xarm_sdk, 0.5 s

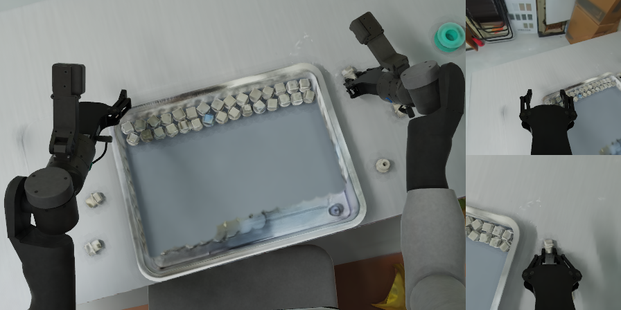R 518 -257 17, 41 22 -88, 47 -88 0, 18. L 462 221 200, 79 -13 -60, -17 -99 -1, 72. Camera 127 22 1134, 22 -2 -98, -8 -100 0
right.set_servo_cartesian([518.3, -257.1, 16.8, 179.9, -27.9, 28.2])
right.set_gripper_position(211)
left.set_servo_cartesian([461.9, 221.4, 200.5, -179.3, -52.9, -10.3])
left.set_gripper_position(850)

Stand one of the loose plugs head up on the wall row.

right.set_servo_cartesian([510.9, -264.1, 25.7, 179.8, -27.9, 36.0])
right.set_gripper_position(0)
